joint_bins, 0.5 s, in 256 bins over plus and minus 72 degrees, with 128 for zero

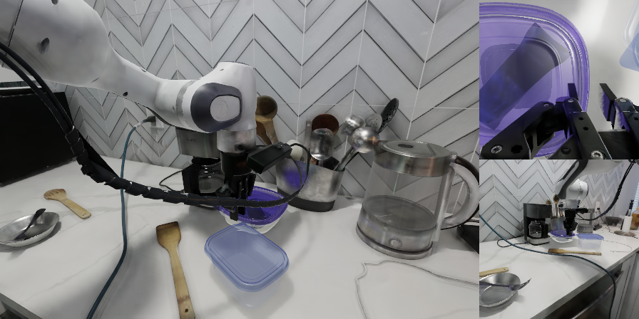R joints -9 26 -3 -91 2 116 -102, 657 -144 65, -4 -1 -100, -100 3 4, 27. Camera 242 -422 400, 78 51 -36, 53 -84 -3

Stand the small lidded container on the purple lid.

132 104 126 98 120 151 149 118
